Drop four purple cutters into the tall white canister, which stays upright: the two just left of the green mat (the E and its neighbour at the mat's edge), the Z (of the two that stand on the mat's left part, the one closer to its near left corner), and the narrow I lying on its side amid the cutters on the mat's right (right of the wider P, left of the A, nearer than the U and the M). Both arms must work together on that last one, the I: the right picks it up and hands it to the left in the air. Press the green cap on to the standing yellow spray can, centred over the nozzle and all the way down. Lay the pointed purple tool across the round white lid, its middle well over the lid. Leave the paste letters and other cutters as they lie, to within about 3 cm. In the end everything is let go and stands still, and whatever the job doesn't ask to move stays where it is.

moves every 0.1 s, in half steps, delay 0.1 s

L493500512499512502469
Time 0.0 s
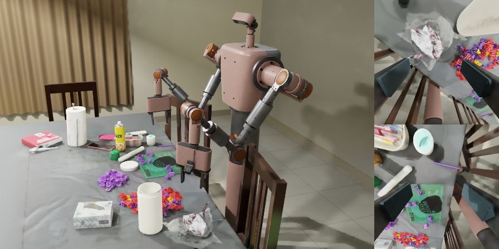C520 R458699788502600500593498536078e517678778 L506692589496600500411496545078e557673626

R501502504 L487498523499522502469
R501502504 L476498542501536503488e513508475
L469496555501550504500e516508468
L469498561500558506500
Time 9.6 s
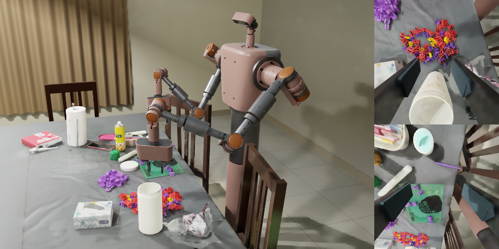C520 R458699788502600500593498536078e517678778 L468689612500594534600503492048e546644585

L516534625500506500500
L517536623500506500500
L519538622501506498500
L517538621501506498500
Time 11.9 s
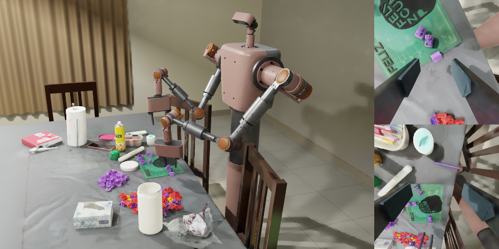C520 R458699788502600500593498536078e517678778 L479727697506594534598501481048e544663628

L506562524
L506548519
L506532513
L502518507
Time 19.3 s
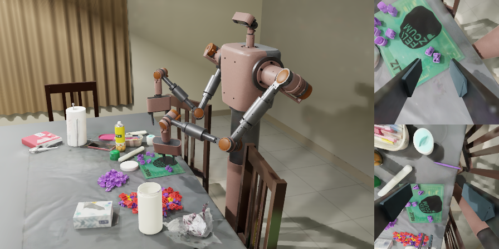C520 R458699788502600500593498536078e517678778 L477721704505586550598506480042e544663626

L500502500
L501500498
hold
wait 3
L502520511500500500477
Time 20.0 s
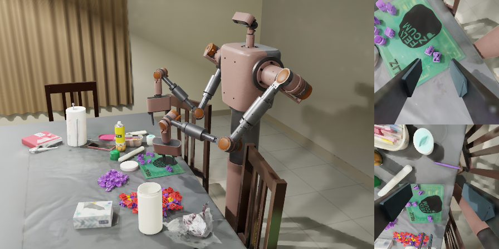C520 R458699788502600500593498536078e517678778 L477722704505587550598506480042e544663626

L504540523500500500477
L507554528500500500493
L507558532
L506544525
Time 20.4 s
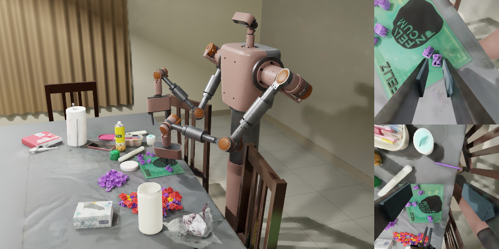C520 R458699788502600500593498536078e517678778 L477730708505586550598506480021e544664629

L504530518
L501516509
L502508505
hold
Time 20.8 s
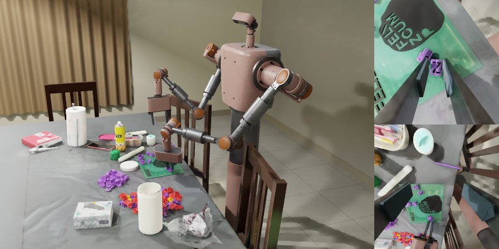C520 R458699788502600500593498536078e517678778 L478735711505586550598506480021e545664632

hold
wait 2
L499500497500502500495
L498500499500502500495
L500500500500500500495
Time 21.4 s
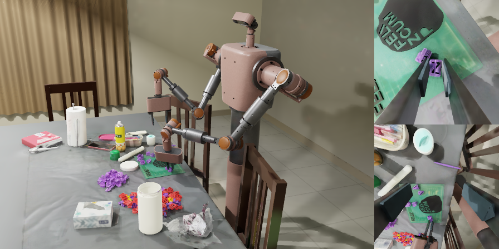C520 R458699788502600500593498536078e517678778 L478736712505587550598506479018e545664633

L500500500500500500495
L500500500500500500495
L500500500500500500495
L500500500500500500495
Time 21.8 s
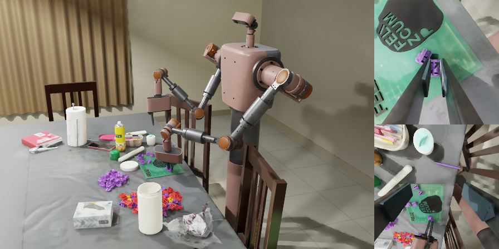C520 R458699788502600500593498536078e517678778 L478736712505586550598506479012e545664633

L500500500500500500495
L500500500500500500495
hold
hold
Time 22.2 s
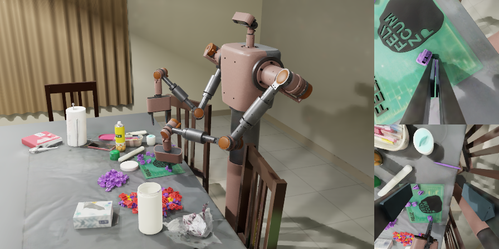C520 R458699788502600500593498536078e517678778 L478736712505586550598506480001e545664633

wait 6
L498476493
L499454485498498499500
L494428459496496501500
L491414433496496501500
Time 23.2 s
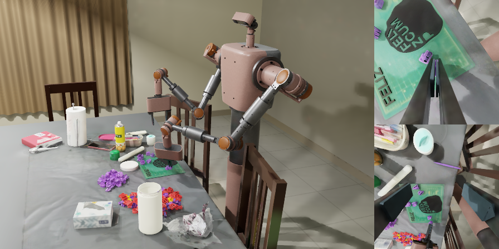C520 R458699788502600500593498536078e517678778 L478729710505587549598505481001e545664630

L486422405497496501500
L484436388496494501500
L483442379496494501500
L482442376496494501500
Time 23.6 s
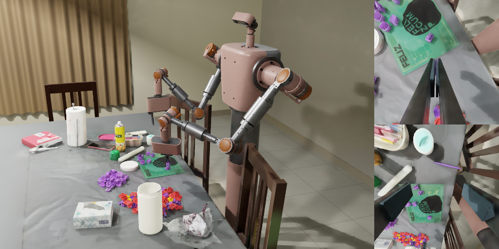C520 R458699788502600500593498536078e517678778 L476715689504588546599504484001e544661616

L482444376496494501500
L483442377496494501500
L483442377496494501500
L483442377496494501500
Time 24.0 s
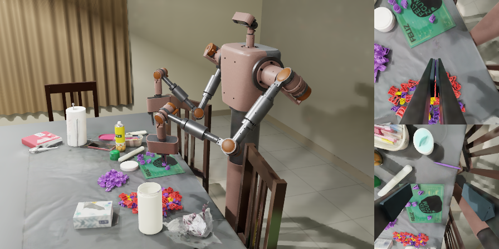C520 R458699788502600500593498536078e517678778 L472703664502590544599503488001e544655601

L483442379496492501500
L483442379494492500500
L483444377494494500500
L483444377496494501500
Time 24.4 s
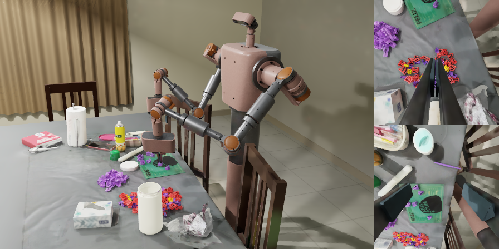C520 R458699788502600500593498536078e517678778 L469691639500591540600503492001e545646589

L482452374496492499500
L484460370496492499500
L482476368496492501500e499462474
L483490366496494501500e496464482
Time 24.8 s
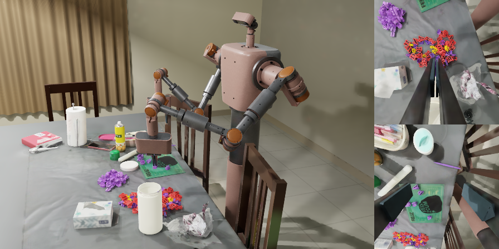C520 R458699788502600500593498536078e517678778 L465682612499593537600503496001e545636580

L485504377496492499500
L487514389496492499500
L491514420496494499500
L494512447
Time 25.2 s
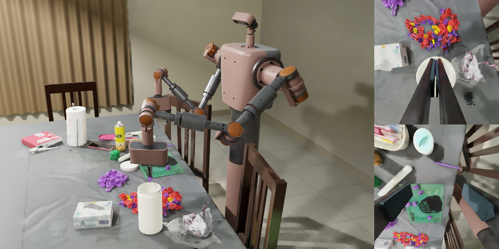C520 R458699788502600500593498536078e517678778 L463683588498594535600502499001e544628577

L497506473
L499500496
hold
hold
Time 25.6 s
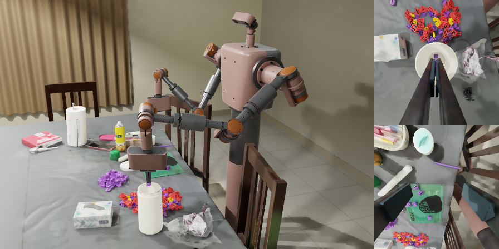C520 R458699788502600500593498536078e517678778 L463685582498594534600502501001e543626576

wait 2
R489504483500498500460 L500500500500500500536
R478508466500496500460 L500498500500500500536
R462512441499494502468e485496501 L500498500500500500517
R450516422499492502483e478494503
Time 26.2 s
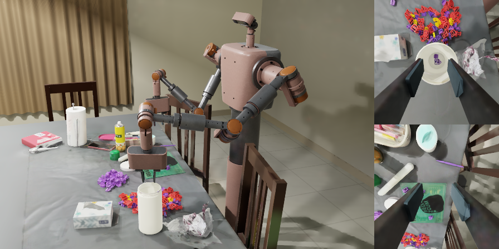C520 R455700783503600500593498537037e516677776 L462685582498594534600502501037e543626576

R443520411502486501494
R440524403500486500500
R441536404499488502500e472482490
R444548409499488502500e469488504
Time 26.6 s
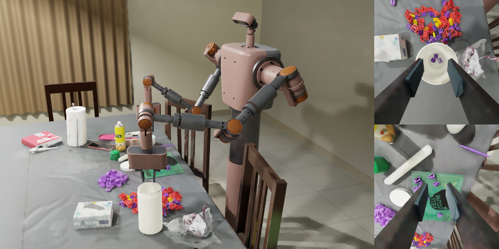C520 R443705764501600500590499544027e511674773 L462685582498594534600502501037e543626576

R458564435502488501500
R472572454500490500500
R488556474500492500500e492512527 Le497508509
R496536492e490516539 Le497510509
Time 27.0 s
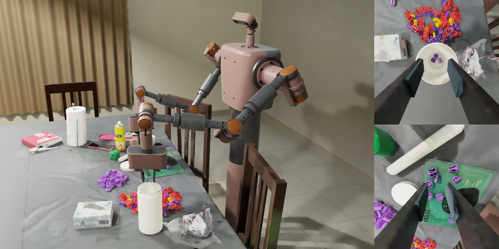C520 R434717751500600500586500550027e508672774 L462684582498594534600502501037e543626576

R499520504
R499510502
R500504500
Re494504515
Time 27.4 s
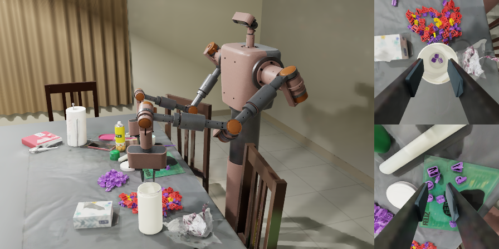C520 R434721750500600500586500551027e507674778 L462684582498594534600502501037e543626577

Re494504515
hold
hold
hold
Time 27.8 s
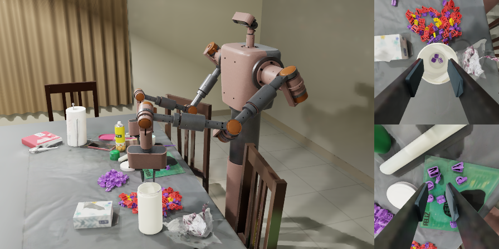C520 R434721750499600500586500551027e506675779 L462684582498594534600502501037e543626577

hold
hold
hold
hold
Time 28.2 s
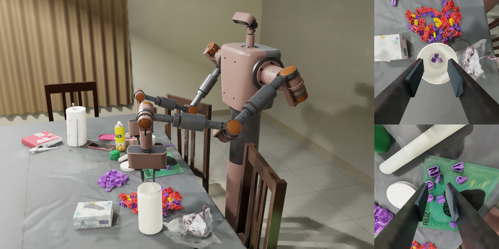C520 R434721750500600500586500551027e506675779 L462684582498594534600502501037e543626577

hold
R500508500500508500492
R502514501500516500492
R504522499500528500500
R504528499500538500500e508510514
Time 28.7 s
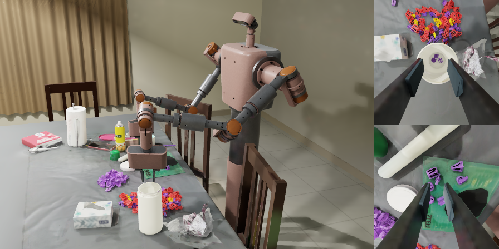C520 R434723751499600501590500543020e507675780 L462684582498594534600502501037e543626577

R504530499500532500500e503512522
R503530503500524500500
R504528501500514500500
R503526499
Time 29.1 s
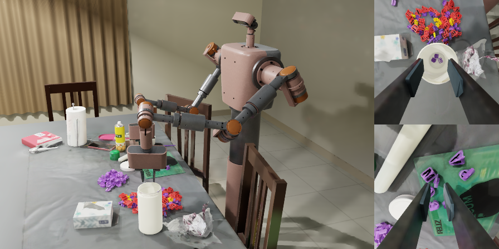C520 R435729750500600500598500522019e508677782 L462684582498594534600502501037e543626577

R500516500e493508525
R500506500e487506529
R499502504
hold
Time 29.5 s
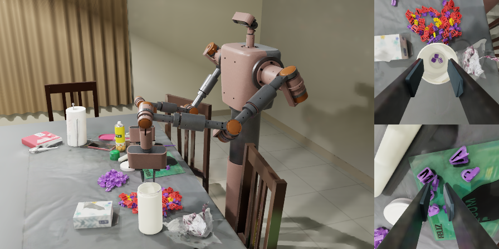C520 R435732750500600500598500520019e508678784 L462684582498594534600502501037e543626577

hold
hold
R498508499
R498514499
R500516500
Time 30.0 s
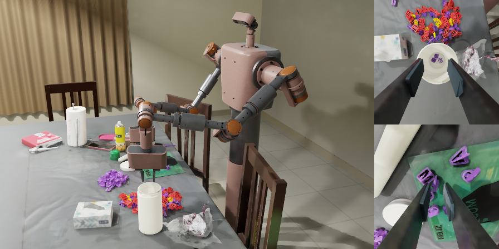C520 R435733750500600500598500521019e508678785 L462684582498594534600502501037e543626577

R499516502e495504519
R499508502e493504519
hold
hold
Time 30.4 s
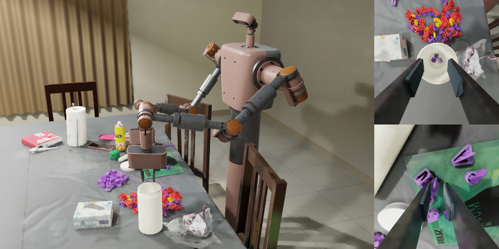C520 R435736750500600500598500521019e507678787 L462684582498594534600502501037e543626577

hold
R500500500500500500481
R501500498500500500481
R500500500500500500492
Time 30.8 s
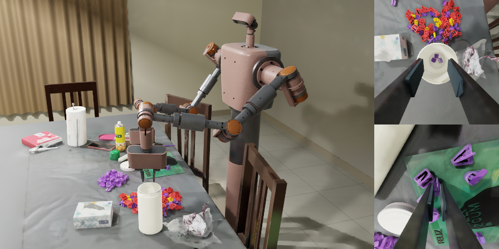C520 R435736750500600500598500521008e507678787 L462684582498594534600502501037e543627577

R500500500500500500492
R500500500500500500492
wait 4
R500480500 L496498522504498501500
R501462498 L494494545506494502500
R502438482496500499492 L493494578510492502500
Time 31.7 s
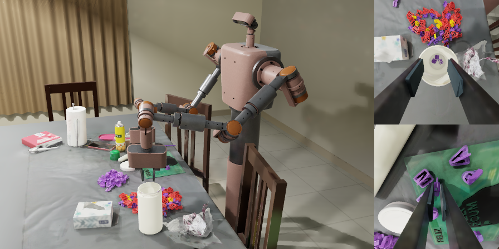C520 R436734751501600500598499520008e506678787 L462684585497594535600503503037e543628578

R506420466494498500492 L489494605512490502500
R510430438484494496492e478482485 L488496621514490503500
R513446418473492492492e480482486 L489500628516490504500
R514458416467492490492 L490506631518488504500e502568558
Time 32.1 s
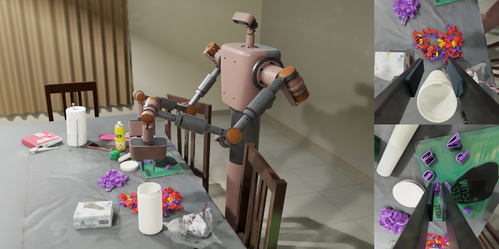C520 R437720741503600491597499523008e503675784 L460683607492590542599503512037e544638583

R514466416464492489492 L491510629516488504500e504568565
R515468414464490489492 L489512628516488504500
R517466413466492489492 L489512628516488504500
R519464409468492488492e488486487 L491514629516488504500
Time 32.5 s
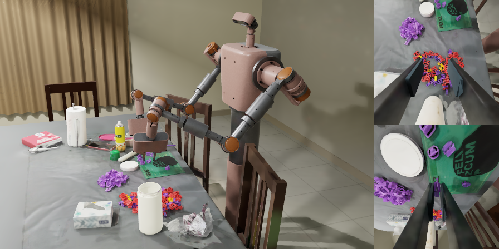C520 R441712723512594467595498530008e502672779 L457684634485584552597503523037e545651595

R517464406468492488492e484486490 L491514629516488504500
R517464408469492491492 L489518628516488504500
R519466409469492491492 L489522628516488504500
R515468418472492490492 L488530615516490504500
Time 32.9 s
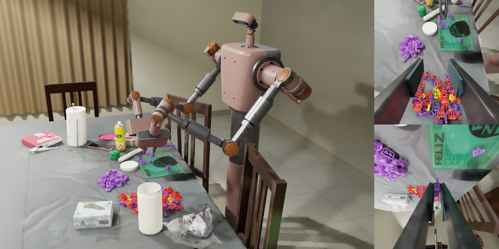C520 R445705704522582448593499536008e500669775 L454688660477577559594502533037e547660608

R514472428476494491492e486486493 L486536603514490503500e514524533
R510480450485496494492e486494503 L490532569511492500500e509510505
R506490472492496497492 L493526536
R503494486 L494516515502498501500
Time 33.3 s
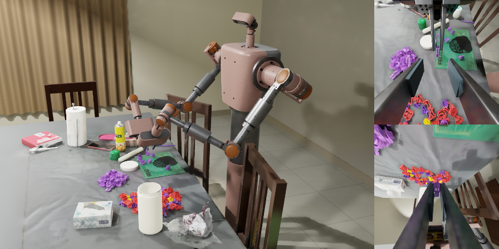C520 R448700690528572437591500541008e498666773 L452693679472571565592501539037e549665615

R500498494 L497506508
Re493504514 L501504504e498492476
Re494506515 Le496490475
hold
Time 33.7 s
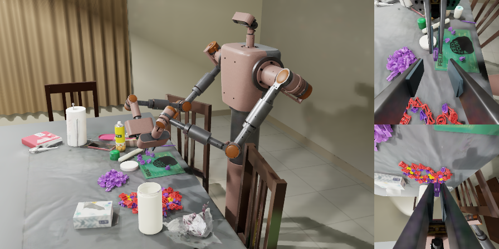C520 R448699689529571436591500541008e497666773 L451695681472570565592500539037e549665614

hold
hold
hold
hold
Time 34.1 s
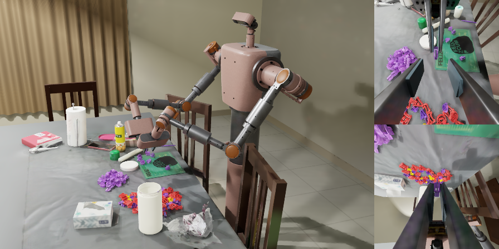C520 R448699689529571436591500541008e497666774 L451695681472570565592501539037e549665613

hold
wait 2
L498518512
L493538525
L492542529
